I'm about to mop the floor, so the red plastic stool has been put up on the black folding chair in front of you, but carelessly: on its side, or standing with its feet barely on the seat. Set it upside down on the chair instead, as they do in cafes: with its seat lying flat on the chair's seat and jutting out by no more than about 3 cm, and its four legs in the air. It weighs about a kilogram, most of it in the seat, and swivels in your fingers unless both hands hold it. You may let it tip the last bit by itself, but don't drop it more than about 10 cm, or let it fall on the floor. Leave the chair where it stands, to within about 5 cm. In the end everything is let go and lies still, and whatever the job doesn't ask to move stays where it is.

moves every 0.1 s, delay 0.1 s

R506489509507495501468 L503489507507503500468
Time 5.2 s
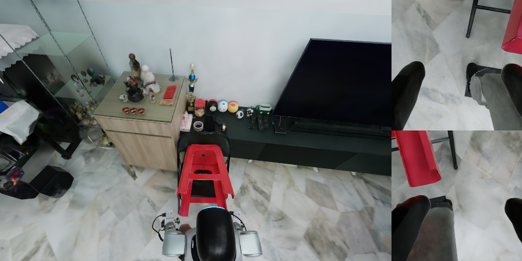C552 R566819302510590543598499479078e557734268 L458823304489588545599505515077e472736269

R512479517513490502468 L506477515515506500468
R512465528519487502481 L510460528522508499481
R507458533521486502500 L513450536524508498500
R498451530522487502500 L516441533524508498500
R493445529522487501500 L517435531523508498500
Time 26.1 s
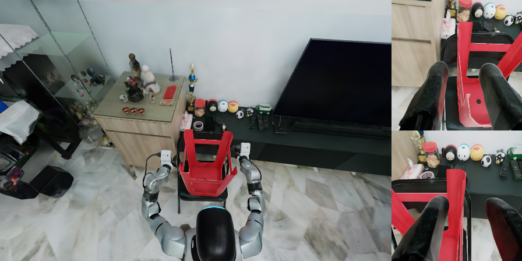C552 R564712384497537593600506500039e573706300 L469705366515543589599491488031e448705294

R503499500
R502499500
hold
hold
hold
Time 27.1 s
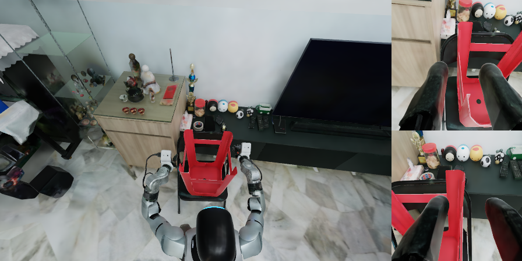C552 R565712384498536593600507500039e573706300 L469705366515543589599491488031e448705294

hold
hold
hold
hold
hold
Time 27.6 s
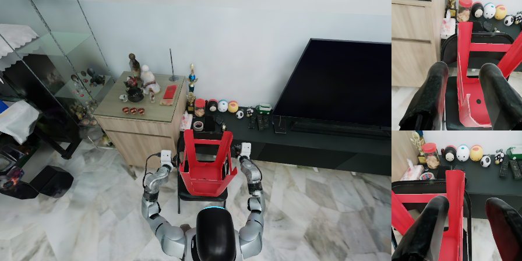C552 R565712384498536593600507500039e573706300 L469705366515543589599491488031e448705294

hold
hold
hold
hold
hold
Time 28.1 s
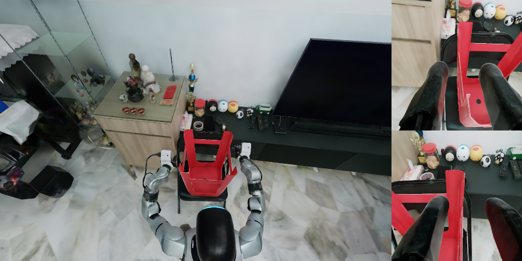C552 R565712384498536593600507500039e573706300 L469705366515543589599491488031e448705294

done
